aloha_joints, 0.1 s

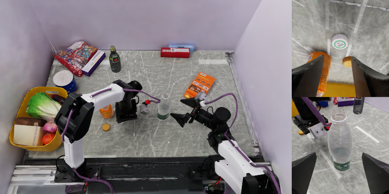R joints 7 49 11 36 -46 1, 246 -147 183, 59 81 -1, 81 -59 -1, 86. L joints -38 109 77 -57 0 46, 269 126 50, 1 -1 -100, -99 -11 -1, 54. Camera -185 19 961, 53 -2 -85, -2 -100 2
[-0.662, 1.902, 1.337, -1.002, -0.005, 0.797, 0.62, 0.128, 0.850, 0.196, 0.636, -0.809, 0.015, 1.00]

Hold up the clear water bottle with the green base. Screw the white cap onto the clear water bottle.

[-0.668, 1.911, 1.338, -1.025, -0.004, 0.807, 0.61, 0.128, 0.850, 0.196, 0.636, -0.809, 0.015, 1.00]
